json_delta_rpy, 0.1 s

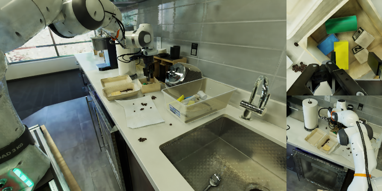R 757 193 245, 0 -6 -100, 94 33 -2, 58. Camera 82 -448 593, 61 65 -46, 71 -70 -6

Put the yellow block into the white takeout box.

{"arm": {"position": {"x": -2.0, "y": -0.7, "z": -5.3}, "rotation": {"roll": 0.1, "pitch": 0.0, "yaw": -0.1}, "grip": 0.54}}
